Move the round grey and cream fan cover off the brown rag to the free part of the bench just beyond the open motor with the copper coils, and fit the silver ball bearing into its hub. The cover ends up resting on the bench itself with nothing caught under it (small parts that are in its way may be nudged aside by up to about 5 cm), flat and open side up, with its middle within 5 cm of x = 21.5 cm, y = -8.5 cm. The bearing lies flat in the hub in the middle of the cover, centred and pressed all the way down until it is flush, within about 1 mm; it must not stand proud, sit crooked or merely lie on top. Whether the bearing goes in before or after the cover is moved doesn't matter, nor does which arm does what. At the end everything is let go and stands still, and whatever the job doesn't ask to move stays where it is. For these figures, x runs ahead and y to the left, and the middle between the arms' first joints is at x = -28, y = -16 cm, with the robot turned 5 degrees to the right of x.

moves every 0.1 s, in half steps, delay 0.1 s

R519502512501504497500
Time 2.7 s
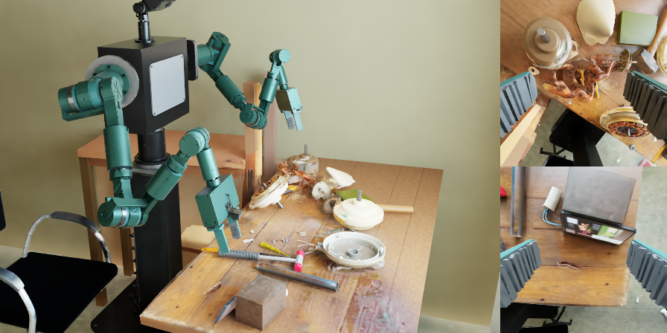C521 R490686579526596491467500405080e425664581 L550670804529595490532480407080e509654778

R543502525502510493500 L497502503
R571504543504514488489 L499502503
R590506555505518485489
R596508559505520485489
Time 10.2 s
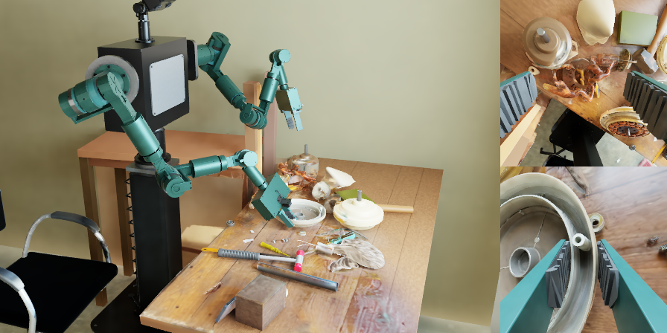C521 R540724689559581502460532414024e438662647 L550670804529595490532480407080e509654778

Re509498488
hold
hold
hold
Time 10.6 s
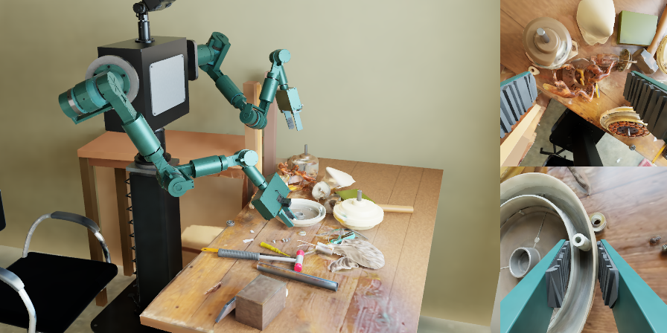C521 R540724689559580502460532414024e439662646 L550670804529595490532480407080e509654778

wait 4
R501502502
R501502502
R501502504
R501504504e517494483
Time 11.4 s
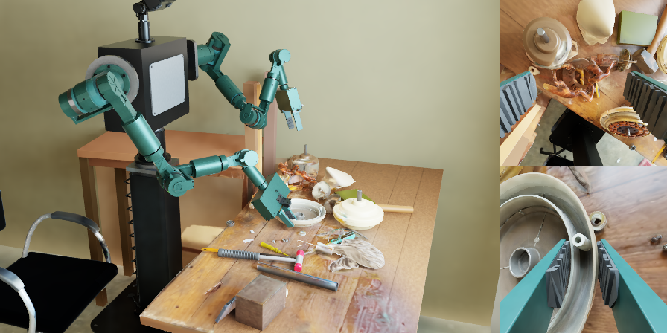C521 R540724689559580502460532414024e439662646 L550670804529595490532480407080e509654778

R501504504e520494478
R503502503
R503502503
hold
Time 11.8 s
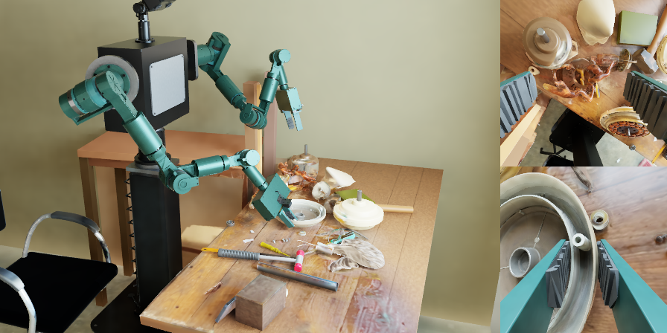C521 R540725690559580502460532414024e441661644 L550670804529595490532480407080e509654778

R501502502502498499490
R499504504e512496485
R501504504e517492488
R503502503
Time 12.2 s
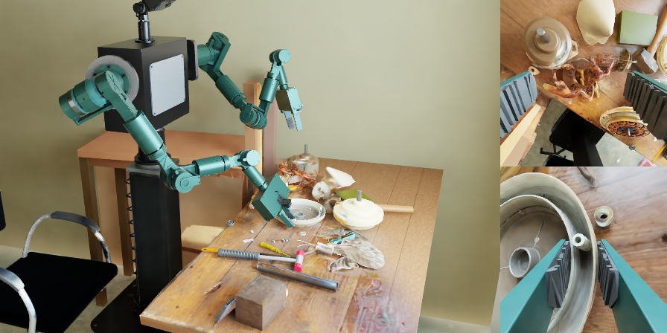C521 R540725691560580503461532414024e443660643 L550670804529595490532480407080e509654778

R501504504
R501504504
R501504504
R501504502e513492489
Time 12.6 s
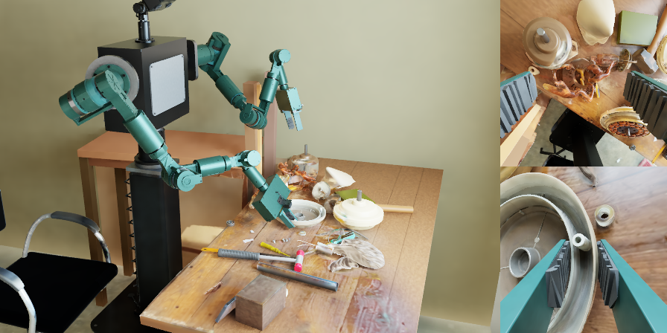C521 R541726691559580503461532414024e444659642 L550670804529595490532480407080e509654778

R501504502e515492488
R503504501
R501504502
R501504502
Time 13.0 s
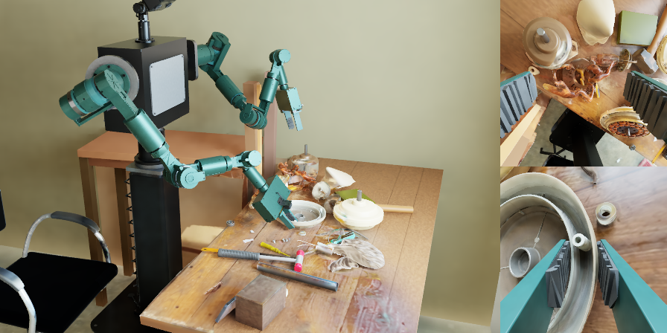C521 R541727692560580503461532414024e445658641 L550670804529595490532480407080e509654778

R503504501
R501504502
R501506502e511494490
R500506500e513492489
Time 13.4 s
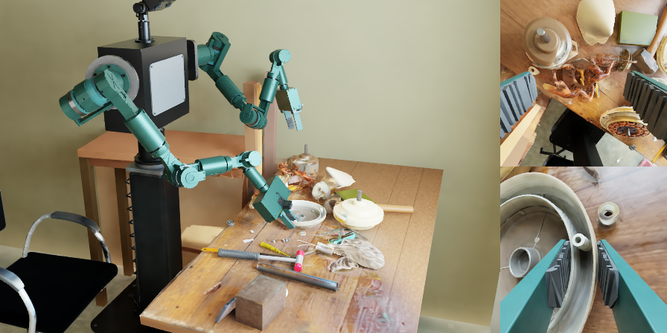C521 R541727692560580503461533414024e446658641 L550670804529595490532480407080e509654778

R500500500
hold
hold
hold
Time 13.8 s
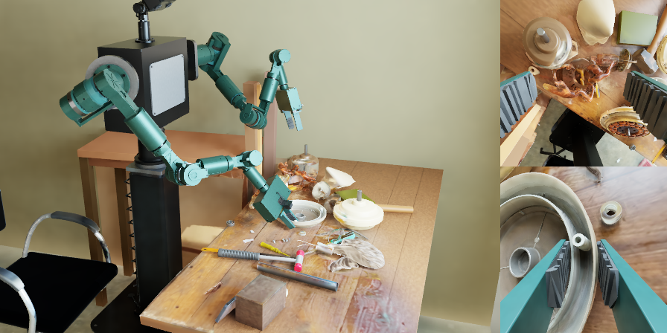C521 R541727693560580503461533414024e447657641 L550670804529595490532480407080e508654777

R500502500500500500517 L488504479502508499500
R500502500500500500517 L478508457503516501500
R500500500500500500513 L464514430504526501495
L455518410506534500495
R498488494 L450520403507538502493
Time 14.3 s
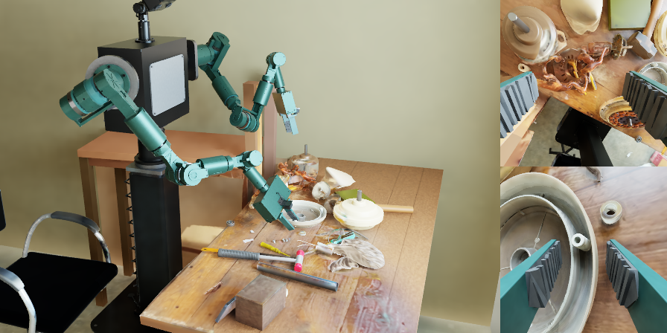C521 R541727693560580503461533414041e447657640 L545672792527595488518483403077e499656773

R497474491 L450518403507538502495
R494456483e509500465 L450518403506538500494
R490442478e510500458 L449522406507538502495
R486444450 L449522406507538502494
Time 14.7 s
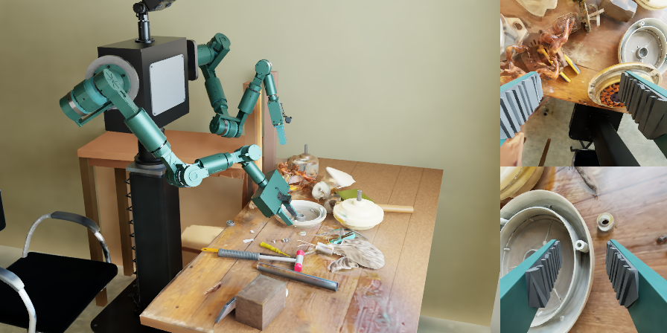C521 R540720691560580504461534414041e448658635 L534676771524596486490488401069e484662772

R480452426 L449520406507538502500
R478462408 L449520406507538502494
R477468400 L451518405508538499495
R476468398 L451518405508538499494
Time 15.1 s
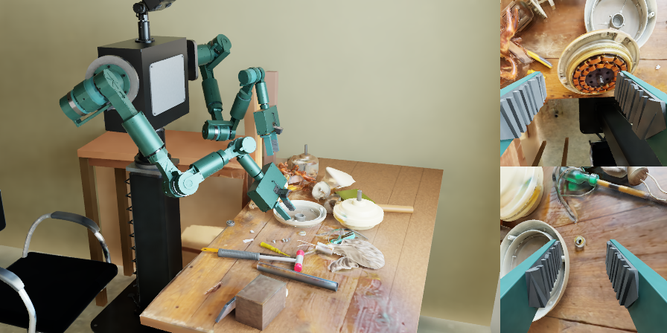C521 R536709675561579504461534414041e446660618 L523680750519597485462493408062e478665776

R476466398 L452518407506538500500
R474466399e472502417 L450522408504536501495
R476466398e469500420 L448526408506534500500
R475468401 L446536415504532499495
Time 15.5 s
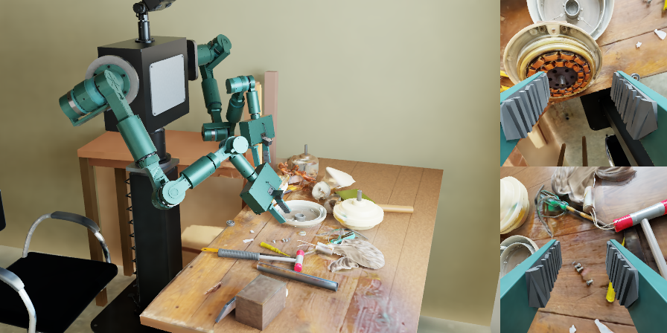C521 R531701653560580504461534414041e442660599 L512685729515598486438498421056e478665775

R475466401 L442546421502532499500
R480472416 L439556431501528497500e498506511
R486478431 L438564439499524498500e495510517
R489484453 L437574450497522497500
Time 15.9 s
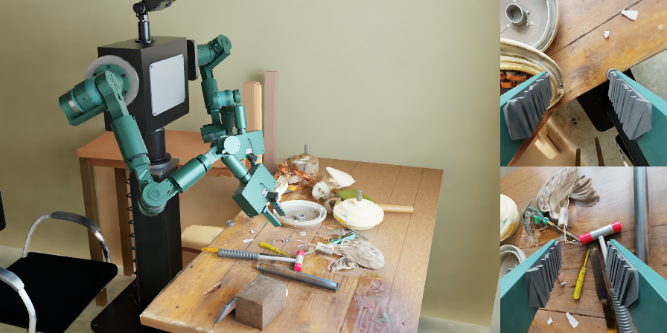C521 R526695634560580504461534414041e437657583 L499695712513598483422499438052e477665776

R493490469 L438578458496518495500
R496496484 L446568468497514497500
R501500496 L457554475497510499500e513508519
L471538485497506499500e532502512
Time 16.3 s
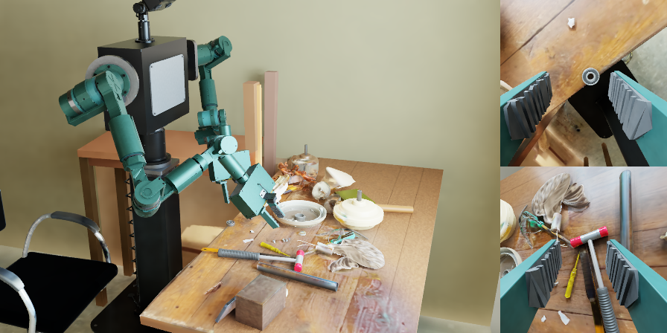C521 R524693629560580503461533414041e435654577 L486710703512597479415499448052e472668780

L484524491499506498500
L494510496
hold
hold
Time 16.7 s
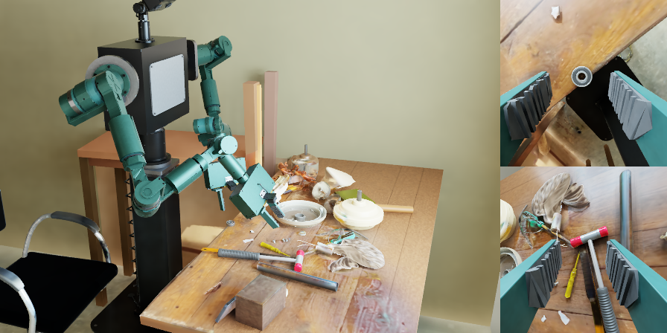C521 R524693629560580503461533414041e435654577 L484715702513597479413500450052e476669782

hold
L499512498
L499524498
L499528498
L501528497e533498509
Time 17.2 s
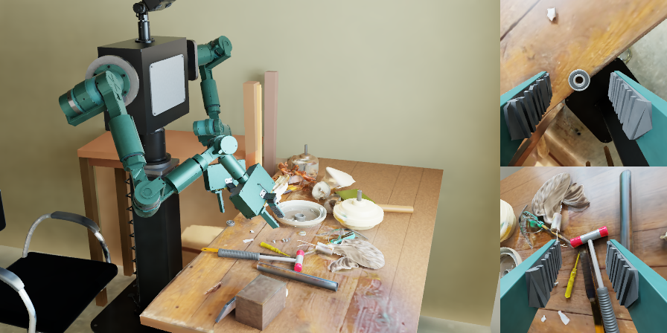C521 R524693629560580503461533414041e435654577 L484718701513597478413500450052e476669782

L502518499e543496506
L503518501
L502524499
L500526500
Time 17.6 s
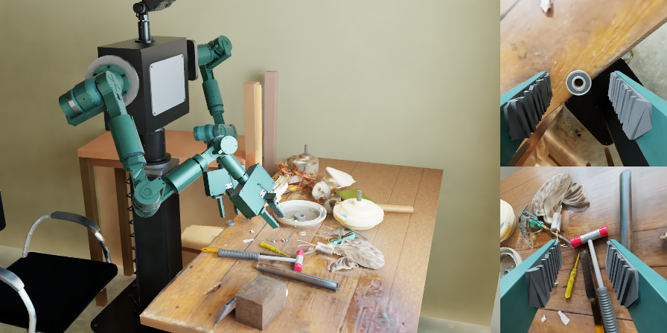C521 R524693629560580503461533414041e435654577 L484722701513597478413500450052e481668784

L500524500e522498507
L500522500e527496505
L503518501
L501510502
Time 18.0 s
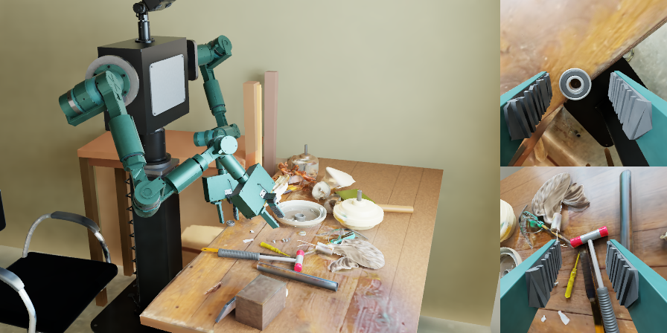C521 R524693629560580503461533414041e435654577 L483728701512597478413500450052e483668785

L500504500
L500502500500500500470e517496500
L500500500498500501470e517496500
L502500499500500500480
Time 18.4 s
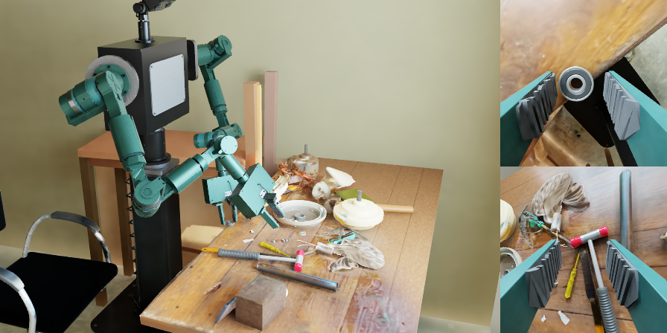C521 R524693629560580503461533414041e435654577 L483729701512597478413500450037e485668785

L500500500500500500491
L500500500500500500491
L500502500500500500491
L502482499
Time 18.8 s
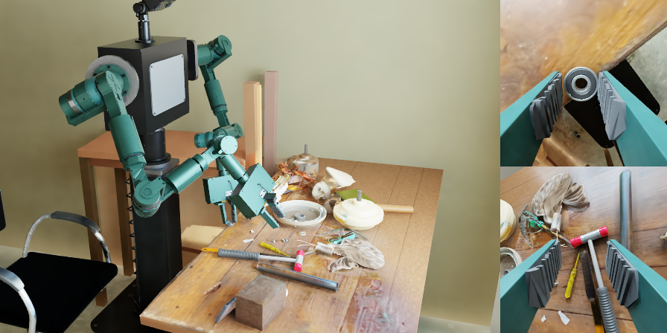C521 R524693629560580503461533414041e435654577 L484729701512597478413500450032e485668785

L504464499
L529448487
L556438478
L566434472e561458468
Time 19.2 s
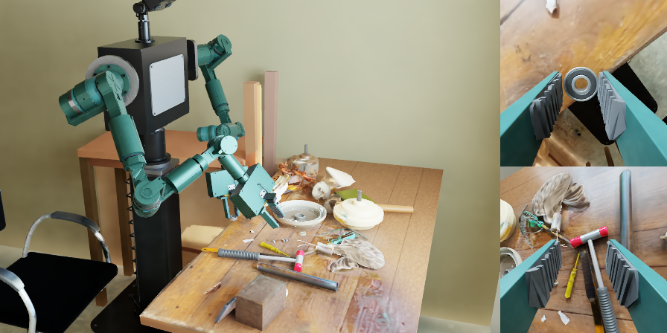C521 R524693629560580503461533414041e435654577 L488721700512597478414500450032e489665782

L566436472e564452466
L539464484
L509490495
hold
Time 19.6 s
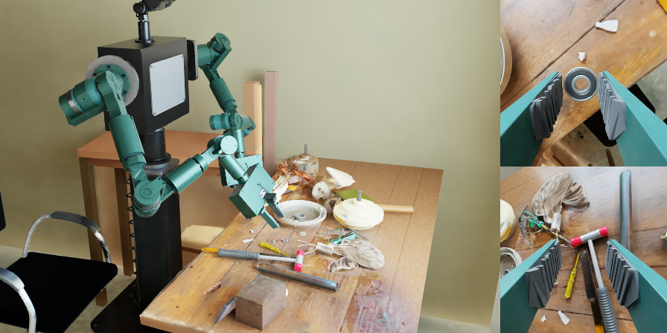C521 R524693629560580503461533414041e435654577 L499710695513597477414500450032e498658777

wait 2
L530502502500494500490e505498502
L604504505498480501490e518498508
L678510521497466499490e529496515
L704516546499460498490e533496520
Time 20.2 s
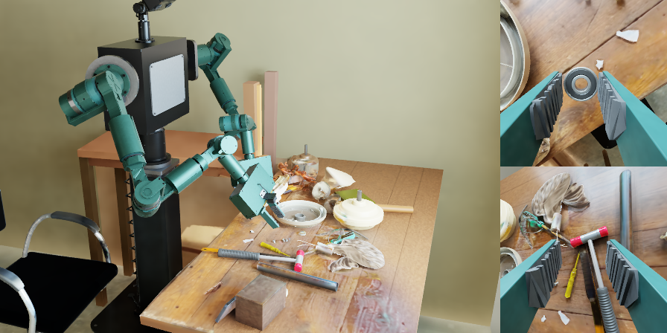C521 R524693629560580503461533414041e435654577 L513712696514597479419499441032e500658779

L675520560503466501490e529496517
L611516547503478501490e519496510
L541506519500492500490e508498505
L507500502
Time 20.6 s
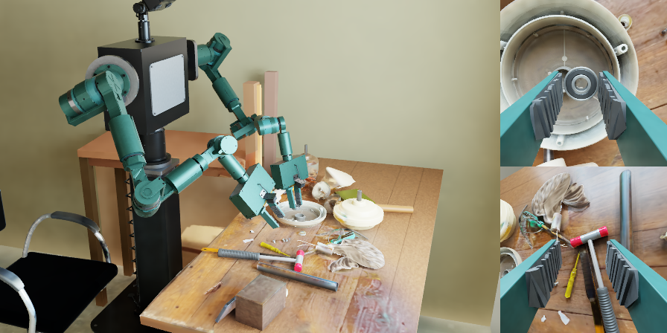C521 R524693629560580503461533414041e435654577 L545715707518597483433500425032e505658782

hold
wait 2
L505510507
L510522516500498500490
L512524517
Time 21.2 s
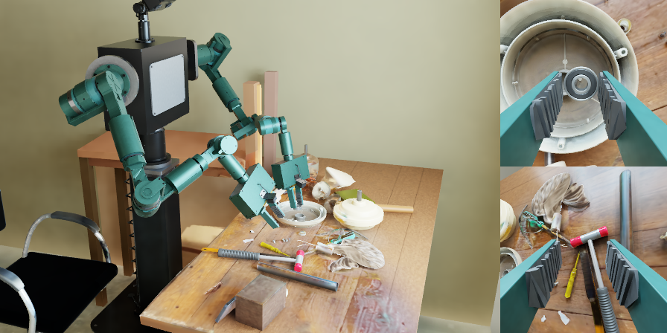C521 R524693629560580503461533414041e435654577 L545716707518597482433499426032e506658783

L510522516
L508518512
L506514511e514498514
L505510507e515496512
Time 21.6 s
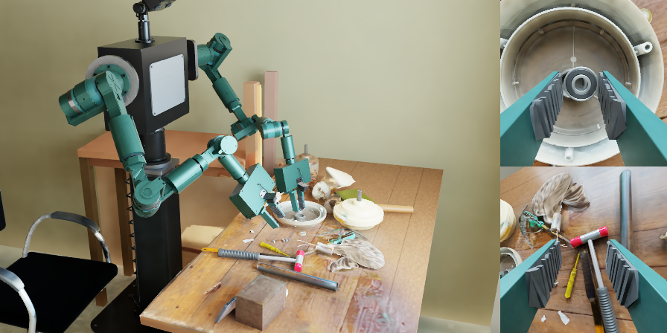C521 R524693629560580503461533414041e435654577 L547720710518597483433499425032e506659785

L504508505
L503506503
L503504503
hold
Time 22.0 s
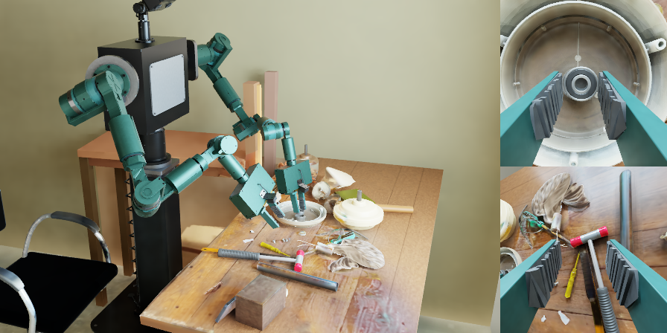C521 R524693629560580503461533414041e435654577 L548722711518597482433499426032e508659787

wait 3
L498502501
L499502503
L499504503
L499504503
L499504503
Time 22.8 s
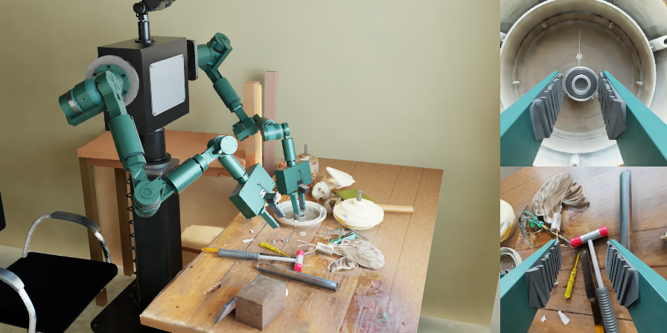C521 R524693629560580503461533414041e435654577 L548723711518597483433499425032e508659788

L501504502
L501504502
L499502503
L499502503
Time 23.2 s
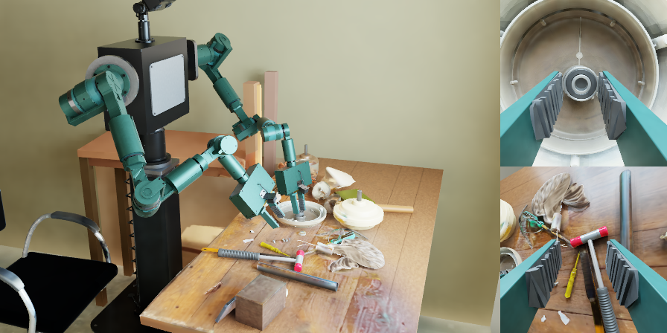C521 R524693629560580503461533414041e435654577 L548723712518597482433499425032e508660788

L499504504e509496507
L499504503e511496507
L501504504
L501504502
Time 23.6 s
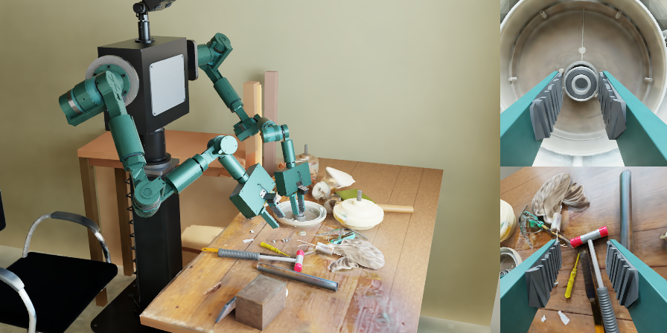C521 R524693629560580503461533414041e435654577 L548724713518597483433499425032e508660790

L499504503
hold
L501504502
L500504500
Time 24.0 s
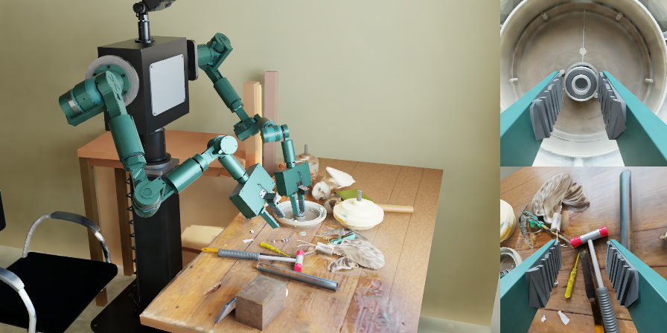C521 R524693629560580503461533414041e435654577 L548725713519597483433499426032e509660790

L500504500
L500504500
L500504500
L500504500
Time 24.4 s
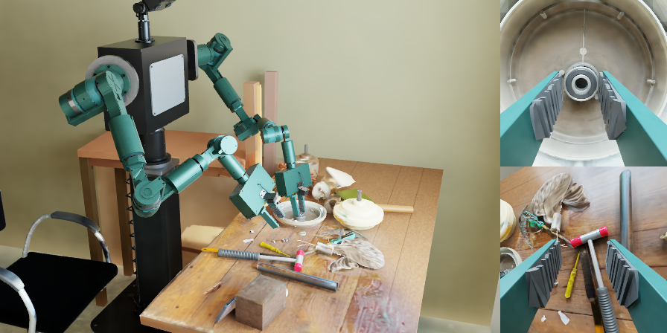C521 R524693629560580503461533414041e435654577 L548725713519597482433499425032e508660790

L498504501
L498504501
L500506500
L500506500
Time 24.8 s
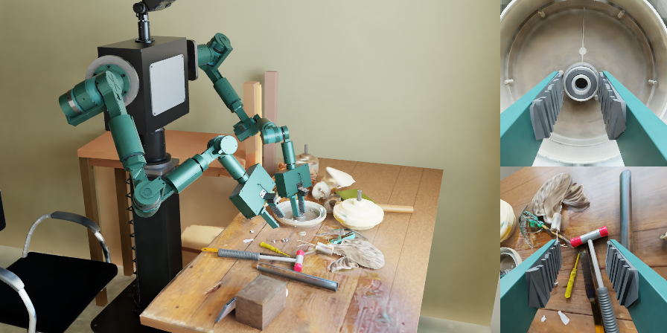C521 R524693629560580503461533414041e435654577 L548726713519597482433499425032e508660790

L500500500
L500500500
hold
hold
L500500500500500500514
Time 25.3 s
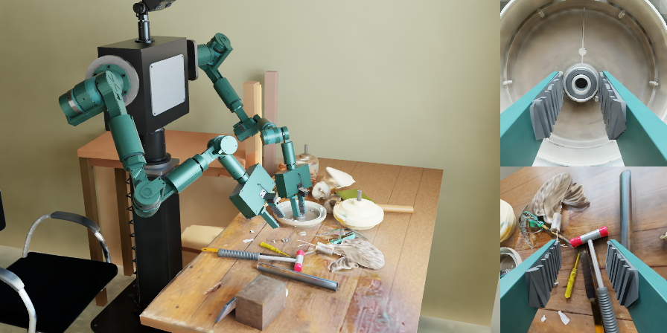C521 R524693629560580503461533414041e435654577 L548726712519597482433499425032e508660790

L500500500500500500508
hold
hold
hold
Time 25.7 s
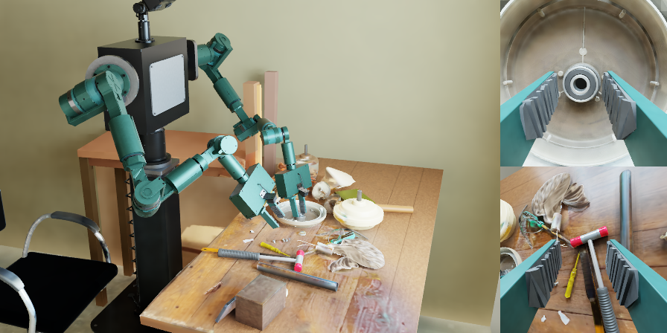C521 R524693629560580503461533414041e435654577 L548726713519597482433499425040e508660790

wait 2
L499492498
L499482498
L499482498
L498488501
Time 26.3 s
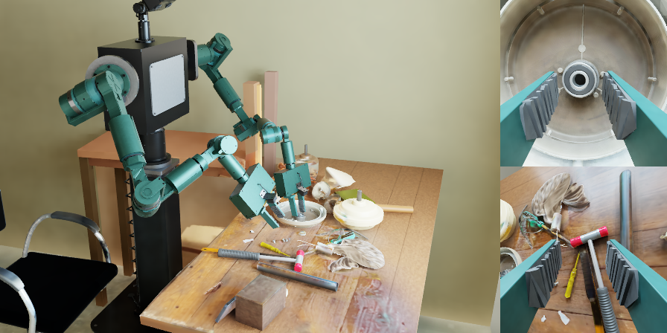C521 R524693629560580503461533414041e435654577 L548725713518597483433500426040e508660790

L500494500500500500477
L502498499500500500477
L500500500500500500486
L500500500500500500495
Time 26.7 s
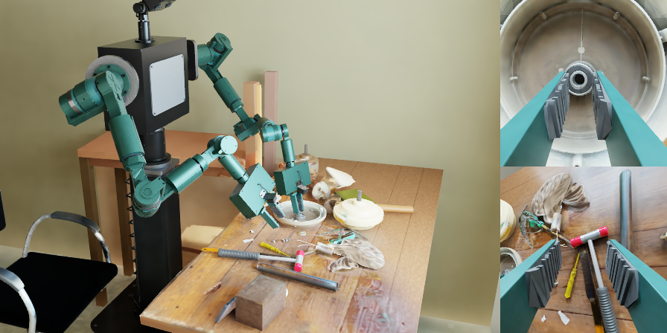C521 R524693629560580503461533414041e435654577 L547724713518597483433500426020e509660790

hold
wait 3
L500502500
L499506498
L500504500
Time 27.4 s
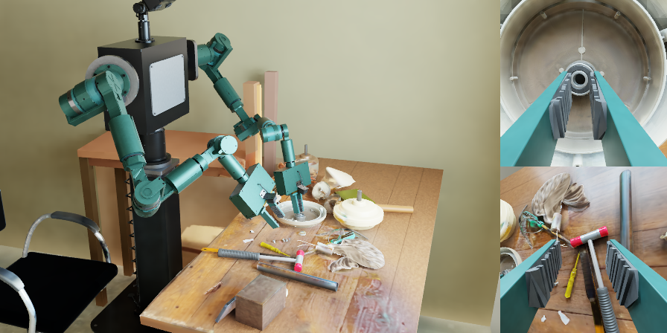C521 R524693629560580503461533414041e435654577 L548724713518597483433500426017e509660790

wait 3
L500502500
L501504497
L501504497
L499504498
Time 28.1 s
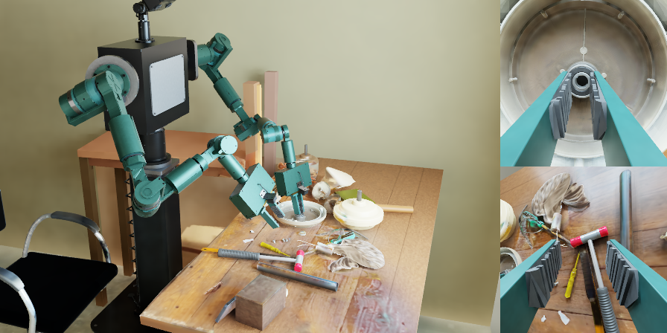C521 R524693629560580503461533414041e435654577 L548725713518597483434500425017e509660790

L500504500
L500504500
L500506500
L500506500
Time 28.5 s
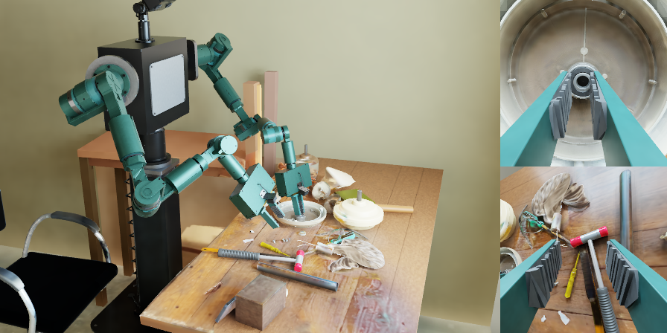C521 R524693629560580503461533414041e435654577 L548726713519597483434500425017e508660790

hold
L500502500
L500504500
L500506500
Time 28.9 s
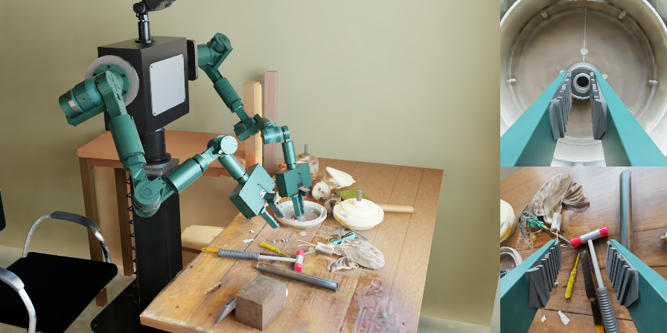C521 R524693629560580503461533414041e435654577 L549726712519597483434499425017e509660790

L500504500
L500504500
L500504500
L498506501
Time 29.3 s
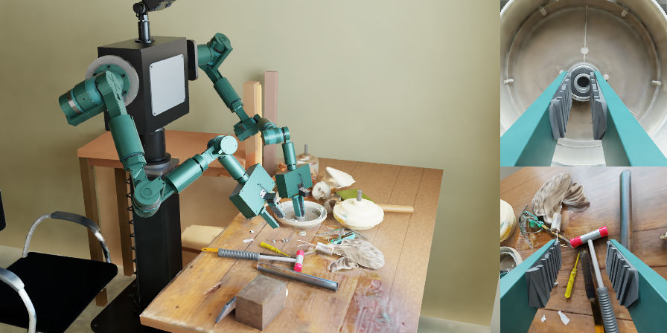C521 R524693629560580503461533414041e435654577 L549727712519597483434499425017e508660790

L498506501
L500506500e508496505
L500500500
L500500500
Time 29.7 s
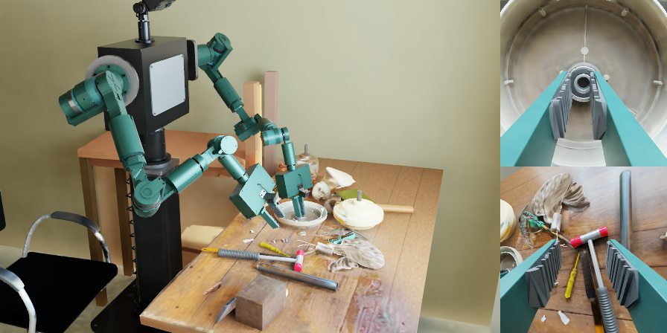C521 R524693629560580503461533414041e435654577 L549727712519597482433500426017e509659790

hold
hold
hold
L498486501500500500540
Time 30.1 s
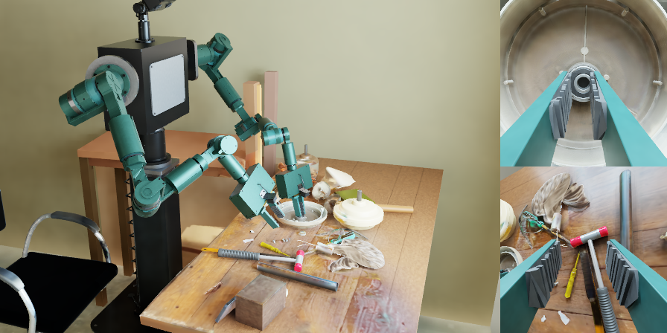C521 R524693629560580503461533414041e435654577 L549727712519597482433500426017e510659790

L498470501500500500540
L499438496500500500534
L499412492500500500523
L500424489500500500511
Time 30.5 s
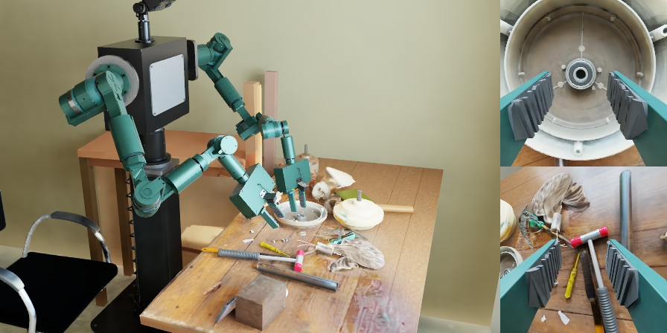C521 R524693629560580503461533414041e435654577 L548718712518597483433500426054e511658789

L499444492
L498472494
L499494498
hold
